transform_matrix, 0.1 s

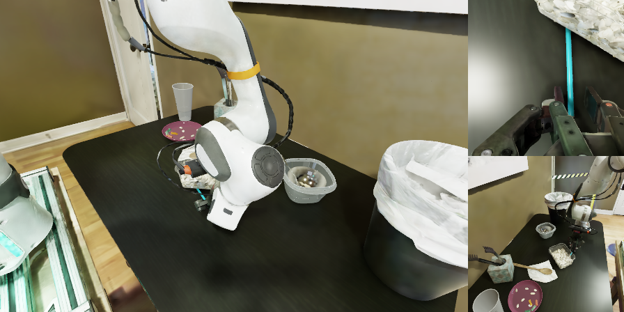R 415 -104 21, 8 59 -81, 99 -15 -1, 28. Camera 137 -496 519, 56 61 -56, 76 -65 5
matrix: 0.128 0.989 0.076 0.415 0.796 -0.148 0.587 -0.104 0.591 -0.014 -0.806 0.021; gripper: 0.028

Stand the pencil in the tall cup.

matrix: 0.126 0.989 0.079 0.413 0.812 -0.149 0.564 -0.105 0.570 -0.006 -0.822 0.015
